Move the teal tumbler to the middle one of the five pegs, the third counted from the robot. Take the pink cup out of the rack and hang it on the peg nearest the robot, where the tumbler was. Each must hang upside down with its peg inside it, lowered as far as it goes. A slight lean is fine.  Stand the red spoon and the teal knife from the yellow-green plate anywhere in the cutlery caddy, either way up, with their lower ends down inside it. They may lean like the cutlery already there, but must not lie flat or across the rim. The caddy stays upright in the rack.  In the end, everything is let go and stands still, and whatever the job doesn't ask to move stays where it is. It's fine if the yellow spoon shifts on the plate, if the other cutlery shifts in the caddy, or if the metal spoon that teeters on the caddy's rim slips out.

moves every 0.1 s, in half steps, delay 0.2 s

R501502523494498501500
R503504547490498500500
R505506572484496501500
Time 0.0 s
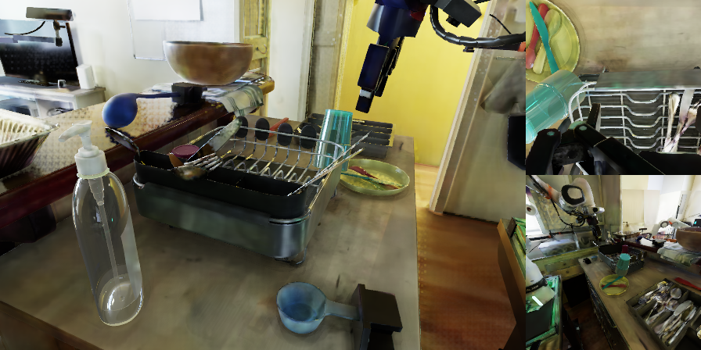C526 R545536386494599516449510414084e660441337

R502508590479494502500
R499508593476492502500
R499510598476492502500
R497510596474492501500
R498508592474492501500
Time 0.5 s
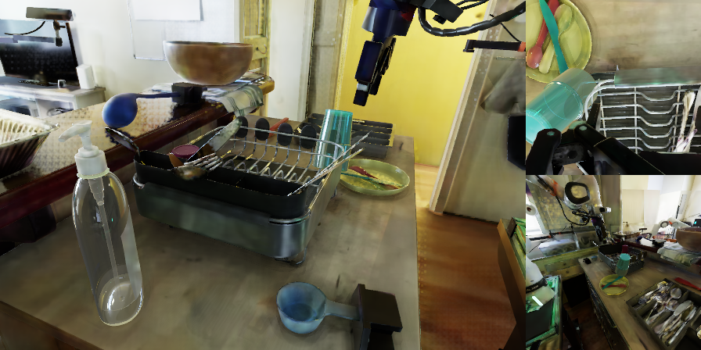C526 R547537399492599507451502413084e656440342

R499508593474490501500
R498506595474490501500
R500506592476490500500
R499506593476490500500
R498506592474490501500
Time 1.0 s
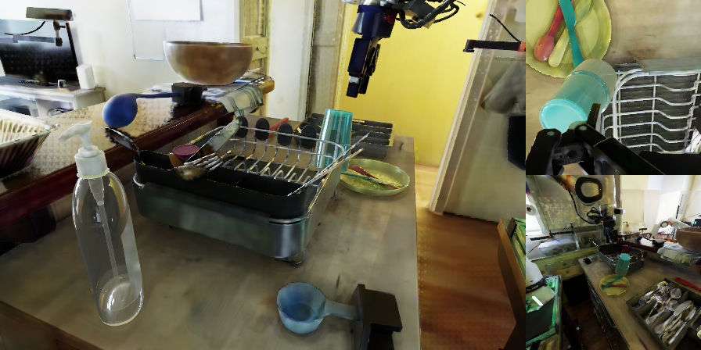C526 R549539416490599492454489412084e647439351

R496506588476492502500
R495504568482494502500
R495504558484494501500
R493500547484494501500
R495498541486494502500
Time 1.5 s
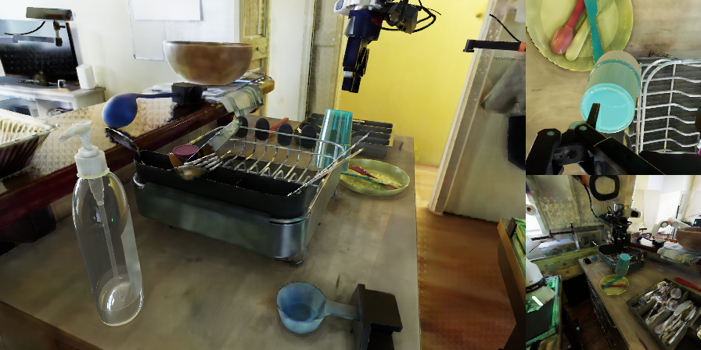C526 R550541432490598480457478412084e636441360

R496498539486494502500
R498498533489494502500
R499498529490496503500
R497498525490496503500
R499496522490496503500
